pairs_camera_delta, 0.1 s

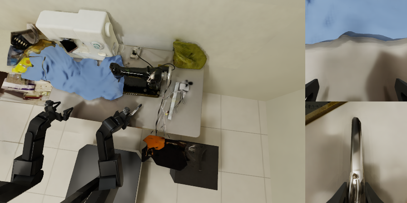R -143 87 859, 48 -25 84, 71 67 -21, 21. L -549 29 863, 31 -54 78, 92 38 -11, 91. Camera 891, 0 -27 -96

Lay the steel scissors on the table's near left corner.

R: position x=-9 y=-5 z=-15 rotation rx=+1.9 ry=+0.0 rz=-9.3 grip=-21 | L: position x=+11 y=-6 z=-11 rotation rx=+1.4 ry=+0.9 rz=+6.5 grip=-4
